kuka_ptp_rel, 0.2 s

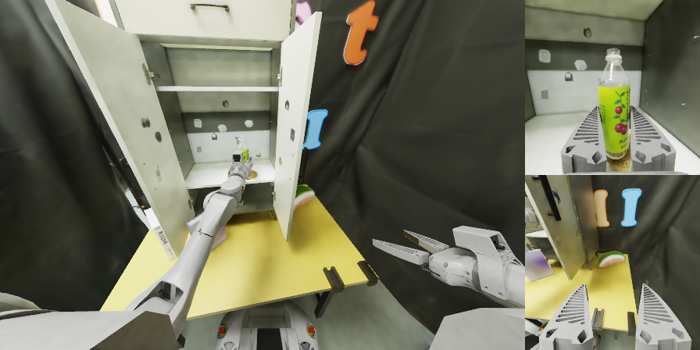R joints -124 -5 61 -150 28 -41 49, 194 -400 343, 84 22 -49, 25 -97 1, 119. L joints 59 6 18 -110 -12 32 22, 619 125 436, 100 -1 -7, 0 -100 1, 68. Base. Camera -115 24 765, 86 0 -51, 0 -100 0

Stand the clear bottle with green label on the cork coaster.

R: GRIP(118.9)
L: PTP_REL {A1 -1.31, A2 -0.54, A3 0.88, A4 1.90, A5 0.19, A6 -0.14, A7 0.00}
L: GRIP(64.6)
